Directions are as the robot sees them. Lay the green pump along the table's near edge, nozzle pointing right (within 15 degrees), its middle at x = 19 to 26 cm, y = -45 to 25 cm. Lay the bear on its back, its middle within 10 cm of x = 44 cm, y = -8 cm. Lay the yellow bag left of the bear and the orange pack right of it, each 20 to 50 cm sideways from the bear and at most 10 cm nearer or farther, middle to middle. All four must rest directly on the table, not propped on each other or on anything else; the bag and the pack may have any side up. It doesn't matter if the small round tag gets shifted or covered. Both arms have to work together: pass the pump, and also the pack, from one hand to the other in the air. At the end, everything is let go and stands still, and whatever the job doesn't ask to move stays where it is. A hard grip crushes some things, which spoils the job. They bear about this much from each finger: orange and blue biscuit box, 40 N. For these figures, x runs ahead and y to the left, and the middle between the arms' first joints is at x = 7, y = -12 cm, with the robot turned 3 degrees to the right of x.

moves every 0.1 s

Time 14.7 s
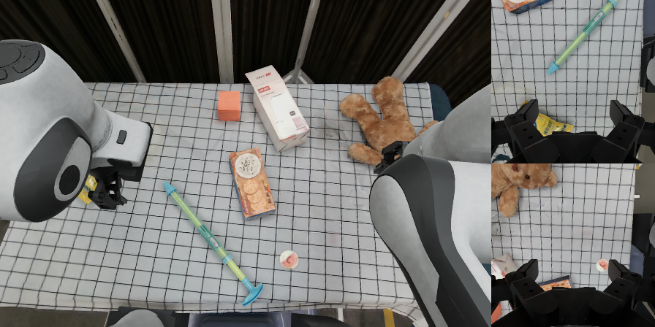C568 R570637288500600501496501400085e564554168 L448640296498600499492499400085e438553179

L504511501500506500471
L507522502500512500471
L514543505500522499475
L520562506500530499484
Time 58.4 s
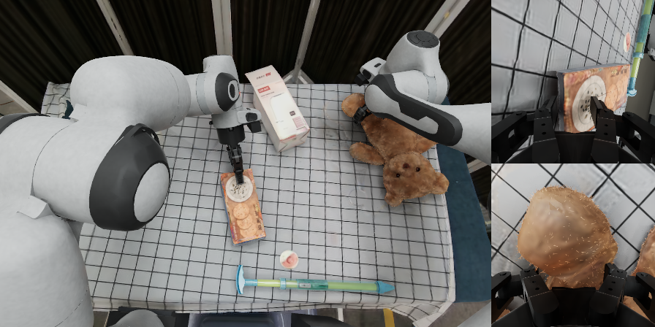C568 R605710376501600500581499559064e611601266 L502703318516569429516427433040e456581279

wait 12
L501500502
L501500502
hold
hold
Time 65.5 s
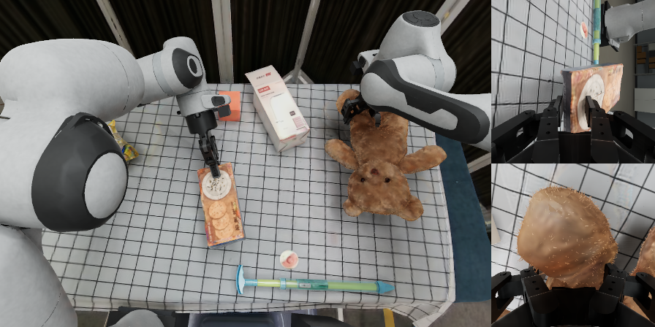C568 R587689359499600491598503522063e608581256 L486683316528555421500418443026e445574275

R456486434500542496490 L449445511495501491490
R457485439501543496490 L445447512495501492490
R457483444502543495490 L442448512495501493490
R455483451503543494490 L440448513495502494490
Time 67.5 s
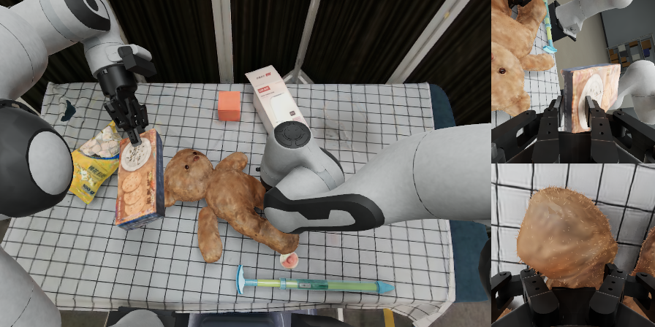C568 R522708308495600492508493401063e579563252 L447650321535540416483414452026e430574274

R487500530506501504490e506512514
R487495529506501502490e503508509
R488494526506500502490
R489493525505500502490
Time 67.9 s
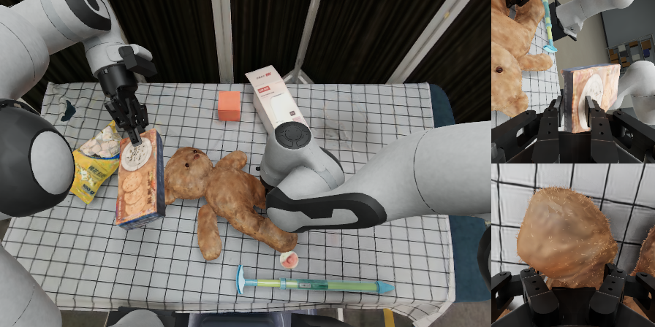C568 R522709309494600494508494400063e581564254 L447650321535540415484413452025e430574274

R489493524505500502490
R490494521504500502490
R491495515503500502490
R494497507
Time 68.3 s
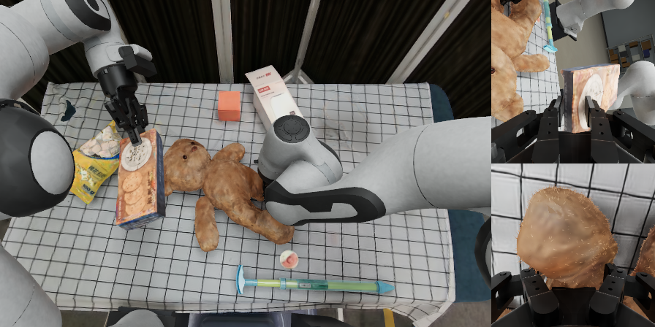C568 R520708315492600497507498400063e581566255 L447650321535540415485413452025e430574274

R497499502
hold
R501500498
R501499498
R501499498
R501499498
R501499498
R502499498
R502499498
R502499498
R502499498
R502499499
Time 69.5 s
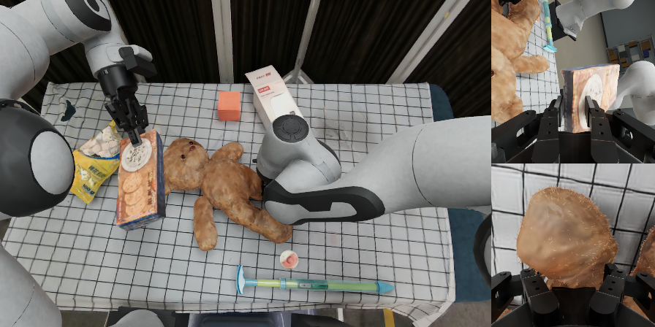C568 R519708315492600497508498400063e581566256 L447651321535540415485413453025e430574274

R502499499
R502499500
R502499500
R502499500
hold
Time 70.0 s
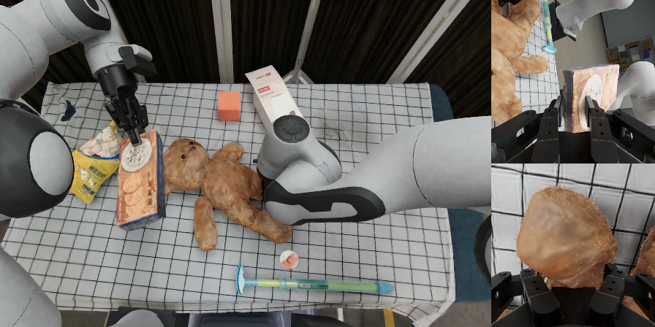C568 R519708315491600497507498400063e581566256 L447650321535540415485413453025e430574274

hold
hold
hold
hold
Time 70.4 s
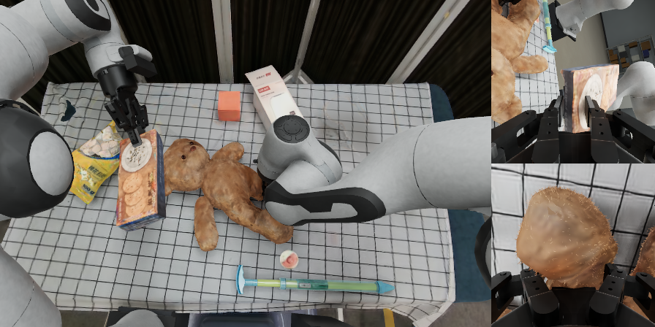C568 R519708315492600497507498400063e581566255 L447650321535540415485413453025e430574274

hold
hold
R499500500500500500522
R499499500500500500522
R499499500500500500522
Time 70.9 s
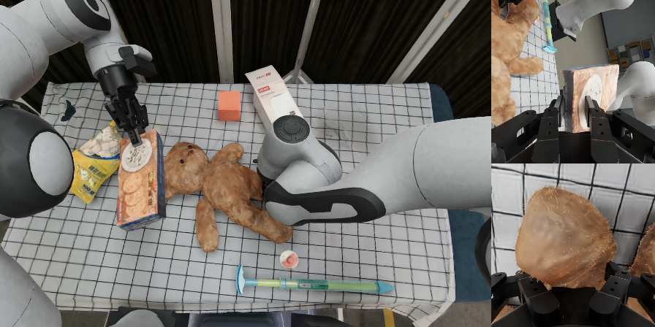C568 R519707315492600498508498400075e581565255 L447650321535540415485413452025e430574274

R500499500500500500515e509504501
R501485499499500499506e511497492
R503473499
R504450499
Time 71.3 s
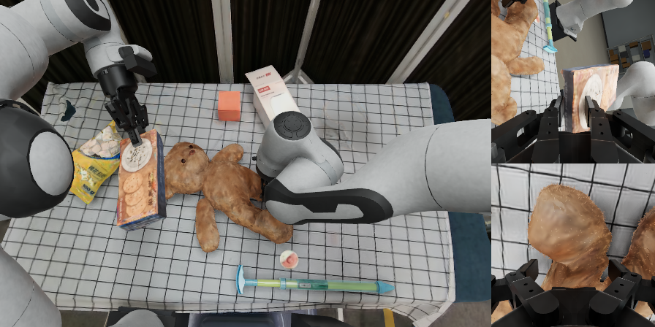C568 R518702316490599498507499400085e584564251 L447650321535540416485413452025e430574274

R505431499
R504424498503492501500
R503426497508484504500
R502444495511476508500e530488453 L505500502501500498490
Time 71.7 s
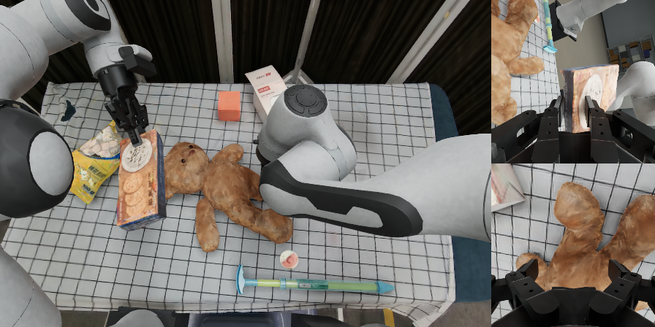C568 R516679317485599503514505401085e587556237 L447650321535540416485414452025e430574274

R500460494513471512500e549505469 L510500504
R494468496513468517500 L518500507501501495490
R487467500515466522500 L526500510501501494490
R482464502516465526500 L530501513501502493490
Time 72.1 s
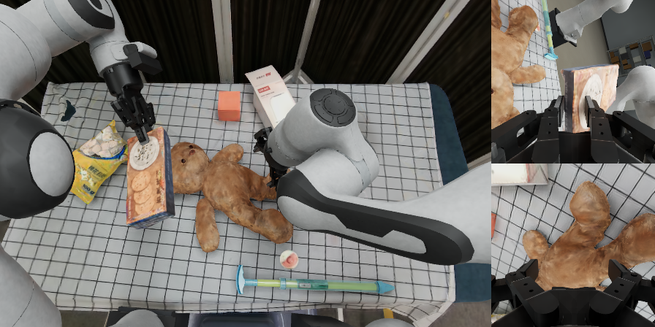C568 R516671315475596509542519411085e598557230 L452649322538540417481415451025e431574274

R479461502516465527500 L532503515501502494490
R478459502516465528500 L533504517500502494490
R478458501516465527500 L533505519500502494490
R479458501517465527500 L533506521500502494490
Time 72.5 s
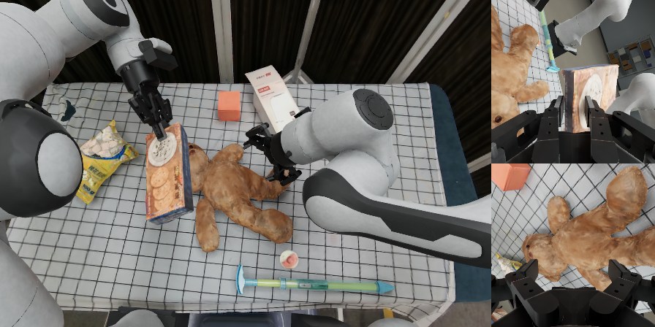C568 R511662315452587510562542434085e617570230 L462649325540538417474417450025e433575275

R482460501516464526500 L532506522501502494490
R484463500516464526500 L531506521501501494490
R486464502515464526500 L529505521500501494490
R487465505515465526500 L523504518500501495490
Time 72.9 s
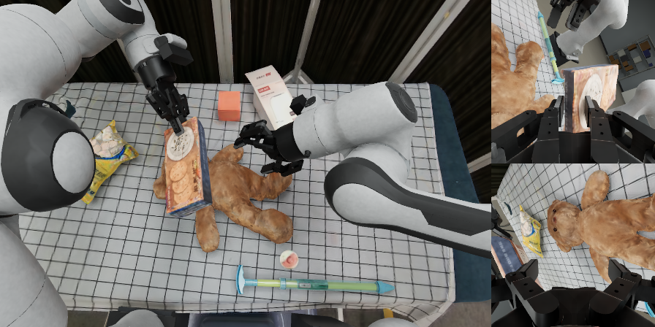C568 R506652313433574503569564466085e631588231 L472649329543536417469420449025e434578278

R485466506515464526500 L517504515500502497490
R480469505515464526500 L510504512
R475472504514464526500e505579541 L505504510
R465487500510470522500e494558543 L503503508
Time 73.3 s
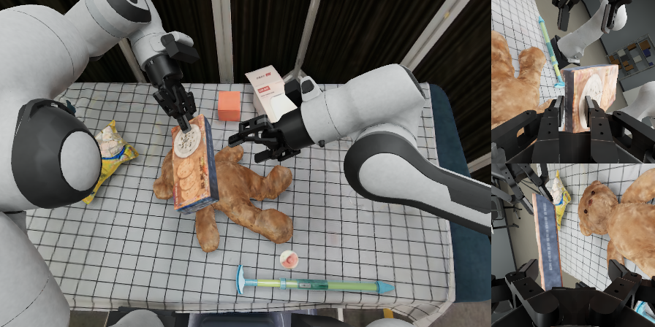C568 R501643312421560490560580501085e637607238 L474650331543536417467421448025e435580280

R458501498506477517500 L502503507
R456515496503486511500 L502502507
R456521496500491507500 L502502507
R466519500500496505500e484505527 L502502506
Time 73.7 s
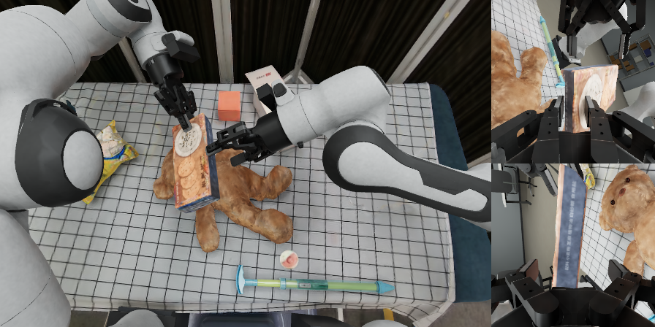C568 R489645308418553479552585512085e633614247 L475651332543536417467421448025e435581280

R476517504500498504500e487500520 L501500503
R488513508
R497510509 L499498501
R500508510 L498498500
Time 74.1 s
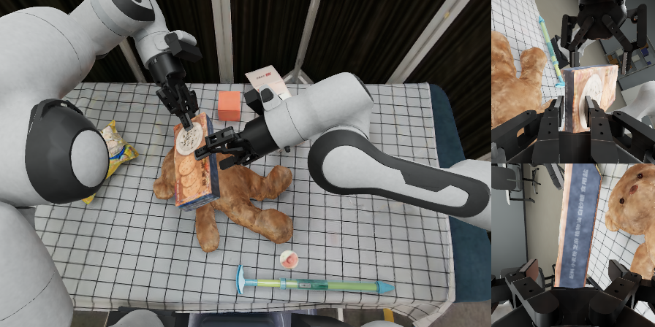C568 R484647307417551478550586513085e631614251 L475651333542535417466421449025e435584282

R501507510 L498498499
R501508509 L498499499
R501508509 L499500498
R501507508 L499500498
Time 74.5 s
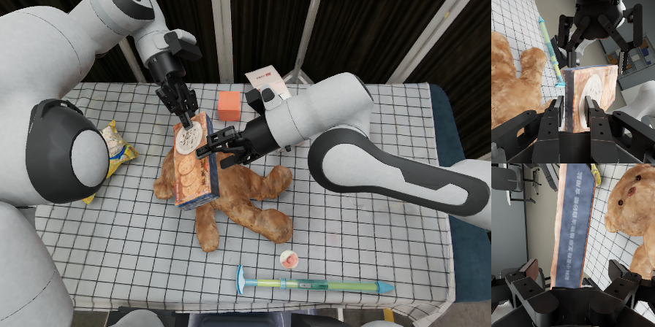C568 R485648308417551479549586513085e631614251 L475650333542535417466421449025e435584282

R499505506 L499500498
R498502504 L499500498
R497500501 L499500498
R497499500 L499500498
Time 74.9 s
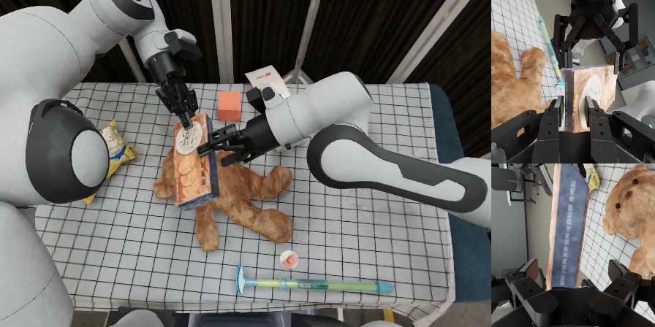C568 R485649310416551479549586513085e631614251 L475651333542535417466421449025e435584282

L499500498
hold
hold
hold
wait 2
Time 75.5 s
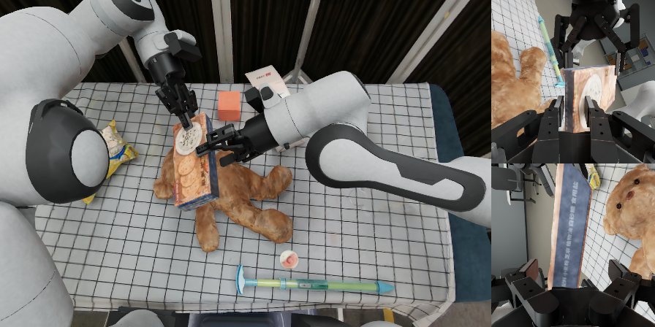C568 R484649310417551478549586513085e630613252 L475651332542535416466420450025e435584282

R498495498495503499460
R496490498491505498460
R496491498492505497460
R496492498495504497460
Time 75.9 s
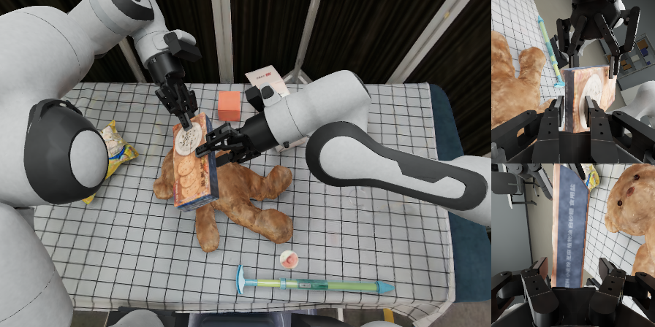C568 R484647310416550478550587507057e630613252 L475650332542535416467420450025e435583281

R497495498497502498460
R497496498498501499460 L500502501
R498497498498501499460 L500502501
R498498498498501499466
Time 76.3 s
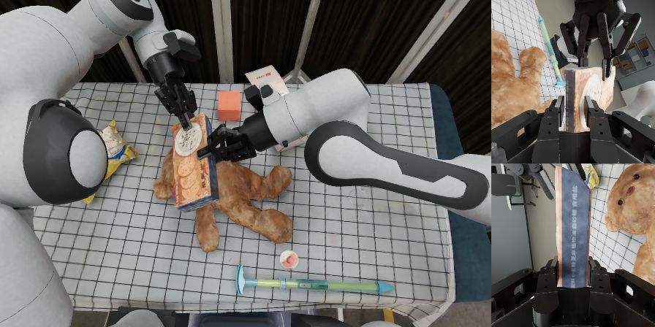C568 R483647310416550478550586505031e630611252 L475650332542535417467420449024e435583281

R498498498498501499469
R499498498498501499469
R499498498499501499469
R499498498
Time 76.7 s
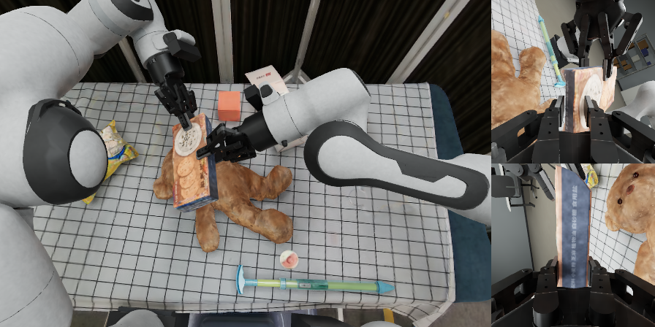C568 R483647310417551478551586504031e629611252 L475650332542535417467420449024e435583281

R499499498
hold
hold
hold
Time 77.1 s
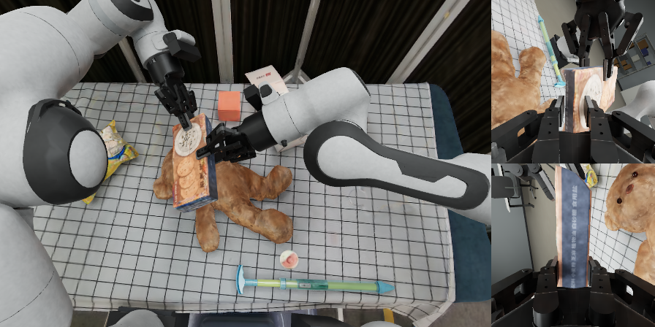C568 R483646310417551478552585503031e629610252 L475650332542535417466421449024e435583281

hold
hold
hold
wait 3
L501501502500499500530
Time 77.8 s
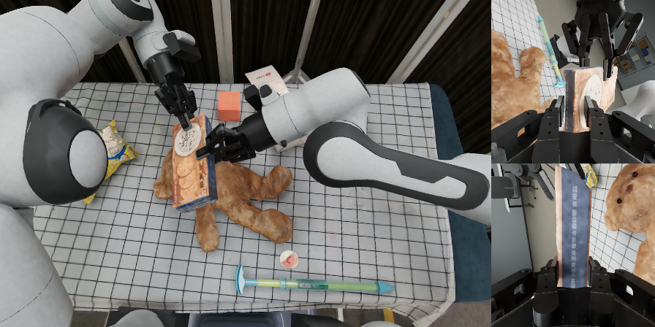C568 R483646310417551479552585503031e629610252 L475650332542535416466421449024e435583281

L500500502500499500530
L500500502500499500530
L499499502500500500521
R503500504 L488495510499499500512
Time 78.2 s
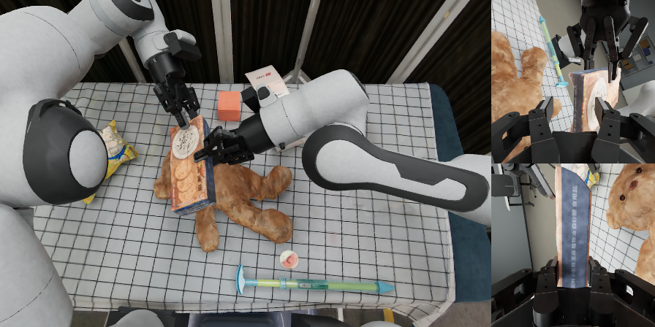C568 R482646308417551478552586504031e629610252 L475651333542536417467421448052e435583281

R504501506 L477491520
R518504505 L454493516495488501500
R532507503501500501490 L435497508491477502500
R557512500 L424502494487467502500
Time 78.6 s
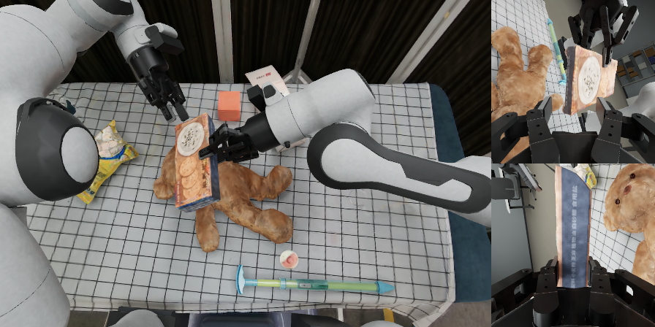C568 R486647310417552480552585504031e632611248 L464650337551536422475420446054e430583281

R577517493502497501490 L424505482485460501500
R589518489502497502490e536515433 L430505472485457501500
R593518486501496504490e533515429 L437504466486457502500
R590516484501496504490 L444502464486457502500
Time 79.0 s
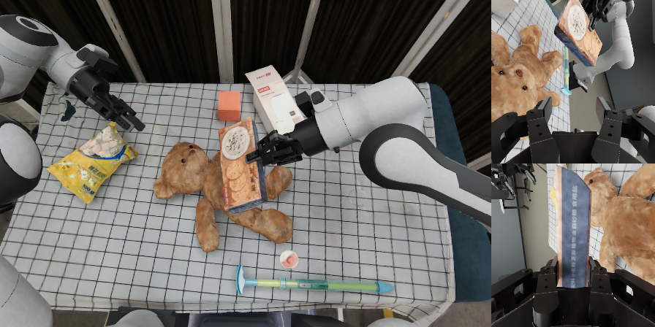C568 R513653310418554481554584506031e641613231 L438655332578528445497413451054e417577273

R586515483501496505490 L447501465487458503500
R583514484501495505490 L449503467487457503500
R581513485501495505490e508505451 L450506469487457503500
R582513487501495506490e504502458 L450509472487457502500
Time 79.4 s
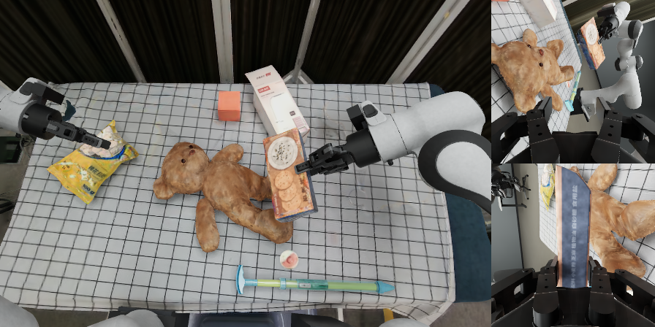C568 R541658307418554482553584509031e646615212 L419660323594527478519408466054e410569261

R584513490501495505490 L451511474488457502500
R583520491501495505490 L451514476488457502500
R582526492500495504490 L451516478488457502500
R567544493500495504490e500504494 L452517479488456501500
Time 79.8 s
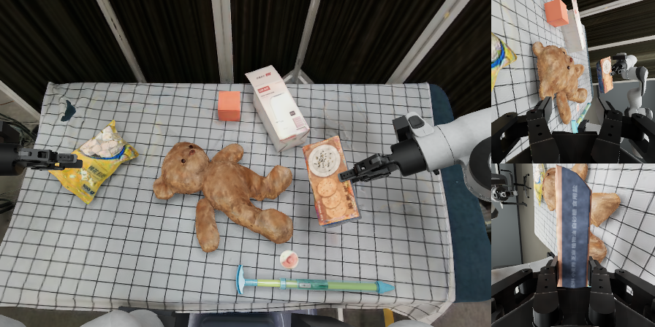C568 R567665305417553482552585511031e646616201 L401668315594531515533406489054e407564252

R553560494500495504490e501508504 L451518480488456501500
R533573495500495503490 L451519481488457501500
R520579494499495501490 L450519482489457501500
R508566497499495501490 L449520482489457501500
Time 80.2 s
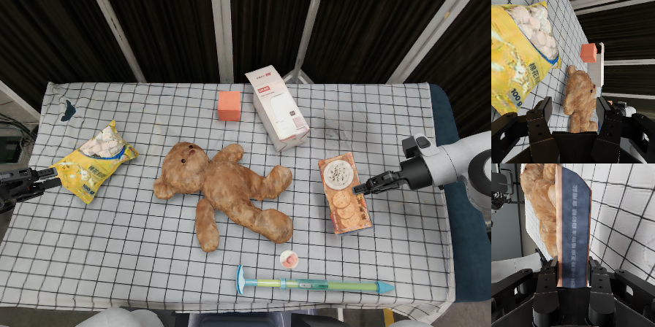C568 R579686303417552481551586511031e647620201 L385677308578538549536408515054e406561245

R500552501500496502490 L448522482489457501500
R497534504501497502490e500504521 L458529485492464501500
R497523505501497502490e500498519 L468535489494472500500
R499513503 L482531496497483499500
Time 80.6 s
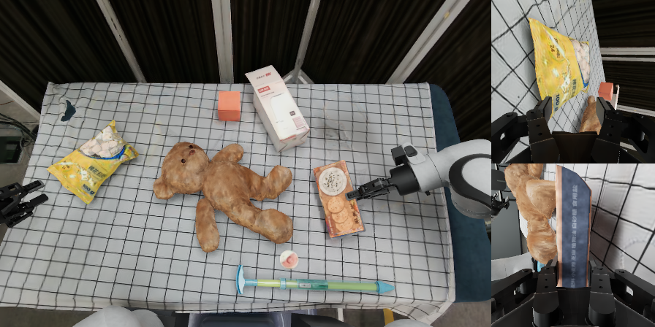C568 R578697303416551480550586512031e647623205 L373687302557546568529411536054e405560242

R500507502 L489526501499491499500
R501503501 L492517504501495499500
R500502500 L493509505502497500500
R500502499 L492504506
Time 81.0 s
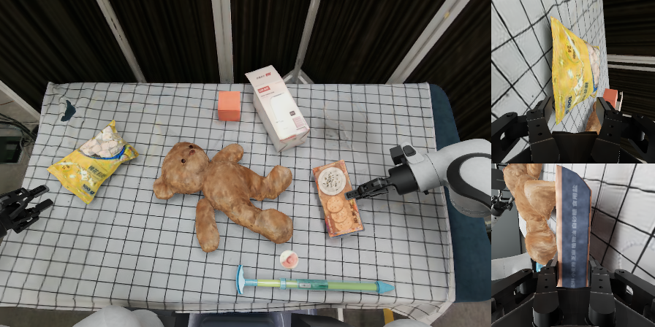C568 R578697304417551480550586513031e647623206 L373693301554547570526412539054e403562244

R500502499 L491500506
R501503499 L491499506
R501503499 L492499506
R501502499 L493500505
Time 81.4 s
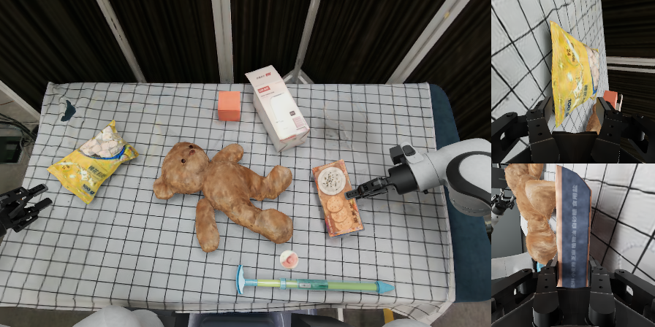C568 R578697304416550479548586513031e647622207 L372693302553546571526411538054e403562244

R501502498 L495501503
R501502498 L497501502
R501502498
R502502498
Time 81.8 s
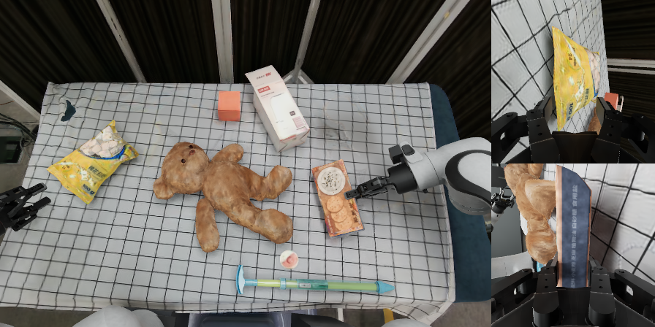C568 R578697304416550479549586513031e647621208 L370693302552546572527411538054e402563245

R501501498 L501498500
R501501498 L501498499
R501501498 L500498499
R501501498 L500498499
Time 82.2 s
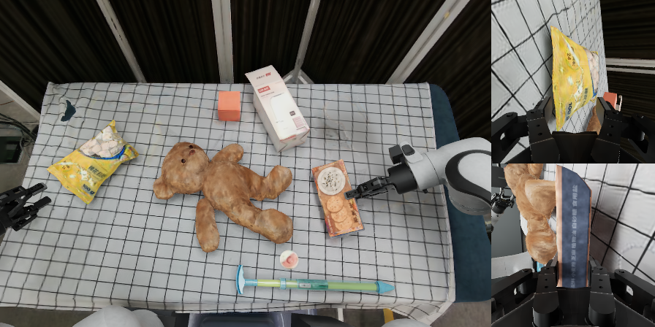C568 R578697304416550479549586513031e647621208 L370693302553546572526411537054e402563245

R501501498
R501501498
R501501498
R502501498500500500540 L502504502
R502501498500500500540 L504509505
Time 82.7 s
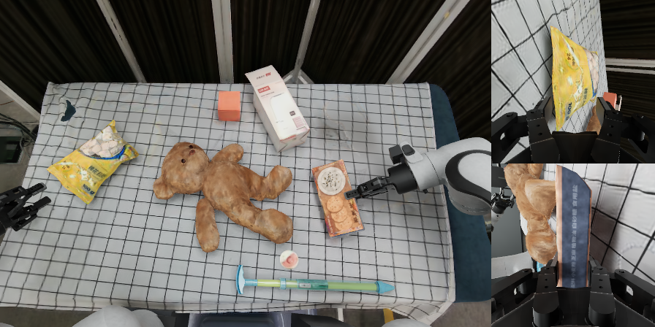C568 R578698304416550479549586513035e647621208 L370693302552545572526411537054e401563245

R502501498500500500540 L508519511
R501499500499500500535 L512528517499501500500
R499496501499501500526e499494502 L515529521
R499495502500501500517e499493503 L515527523
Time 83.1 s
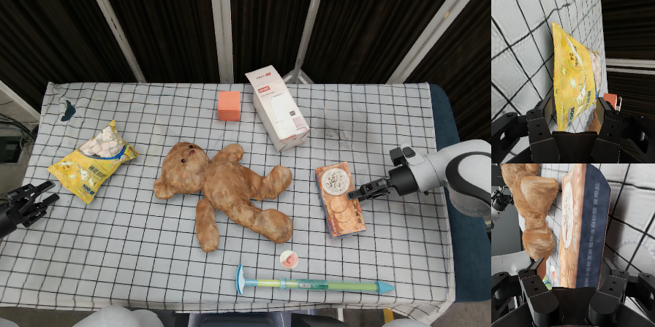C568 R580699303417551478549586514071e647620208 L374698306553543573525410536054e400566248

R505495504500501500508 L515520523497501501500
R510495506 L515514523497501502500
R521493509 L514510522498501502500
R531492511 L514508521498501502500
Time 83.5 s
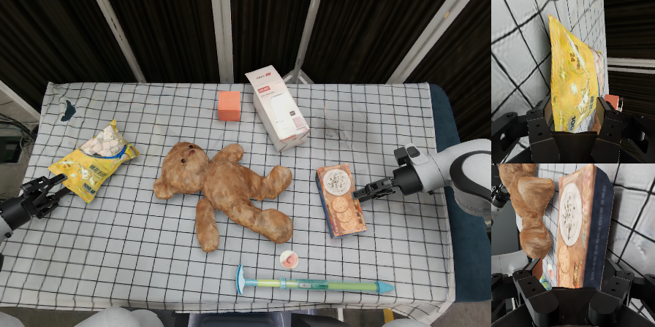C568 R584699304417552479550585514075e647619208 L378701313554543572525410535054e400568252

R535472513 L511507516497500502500
R535454515 L508507512497500502500
R530439515 L505506508497500502500
R527433513 L503506505497500502500
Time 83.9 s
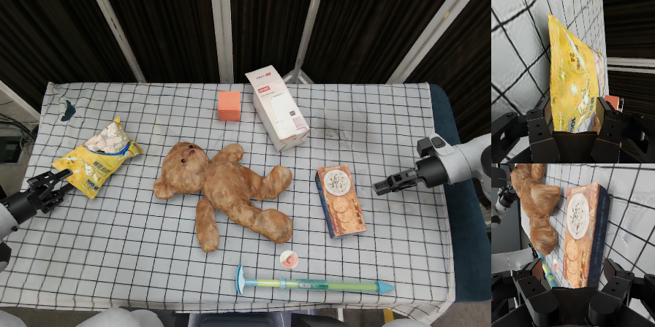C568 R595688307417551479549586514075e646616208 L380701316554543572525410535054e401568253

R519445508 L502506503497500502500
R513459505 L501506503497500502500
R505477503497501501500 L501505503497500502500
R500488502497501502500 L501505503497500502500
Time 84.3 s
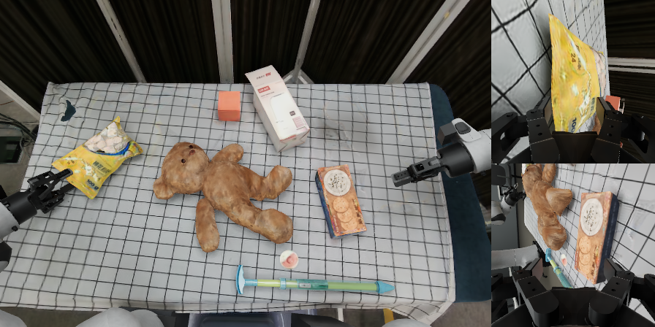C568 R600677309418553479551585516075e645610208 L380702316554544572526410536054e401568253

R497494502497502503500 L502504503
R496495502497502503500 L502503502
R496495503498502503500
R496495503498502503500
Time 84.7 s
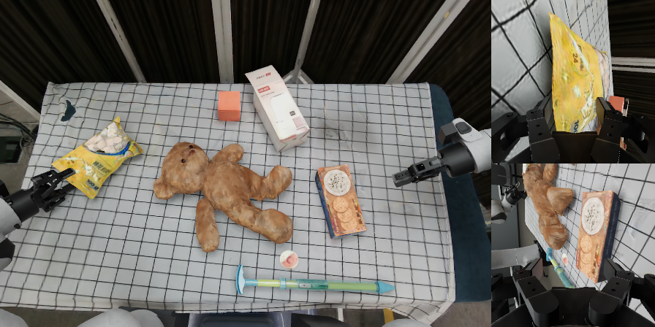C568 R600676308418552478550585515075e645610208 L381703317553546571528411537054e402568254

R497496503498502502500
R498498503
R499499502
R499500502
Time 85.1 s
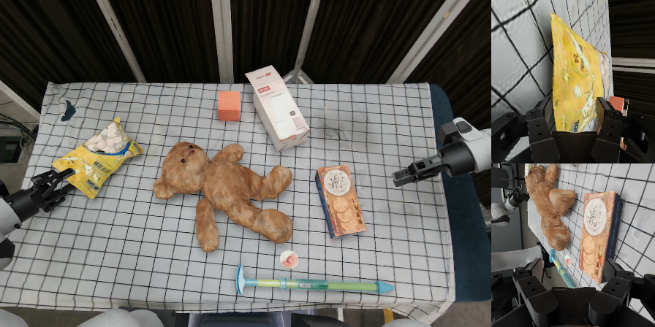C568 R599675309417551479550586513075e645610209 L381703317553546571527411538054e402568254

hold
hold
hold
hold
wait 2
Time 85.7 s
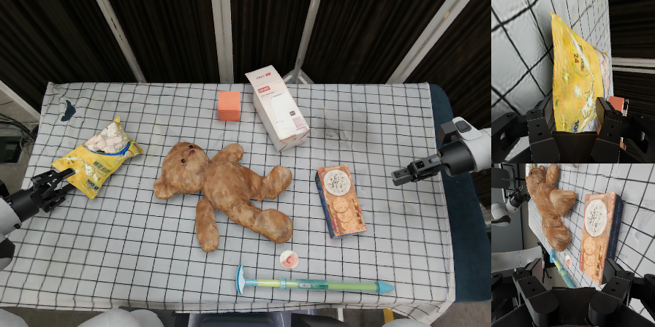C568 R599675309417551479549586513075e645610209 L381703317553546571527411538054e402568254

hold
hold
hold
hold
L500499500501500500460
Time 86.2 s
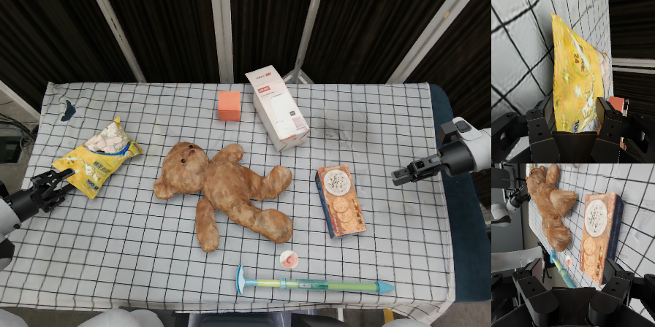C568 R599675309416551479549586513075e645610209 L380703317553546571527411538052e402568254

L501499500501500500460
L501499500500500500460
L501499500501500500460
L501499500501500500469
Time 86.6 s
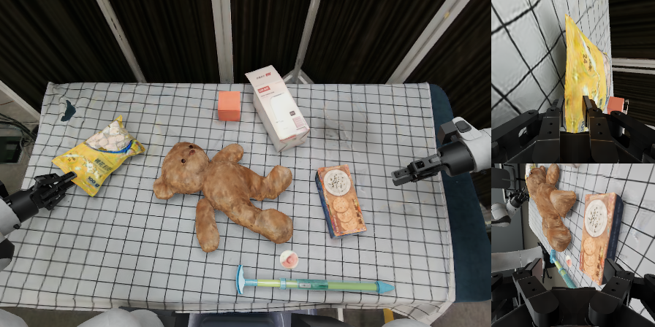C568 R599675309416551479549586513075e645610209 L380703317553546571527411538017e402568254

L501499500501500500479
L501499500500500500488
hold
hold
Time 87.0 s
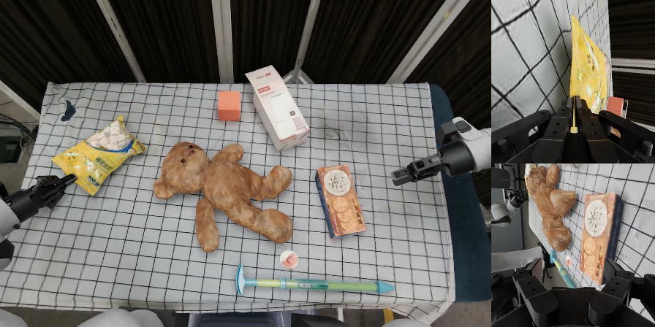C568 R599675309416551479549586513075e645610209 L380703317553546571527411537002e402568254

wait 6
L501491498
L500481497
L498465490
L496450483
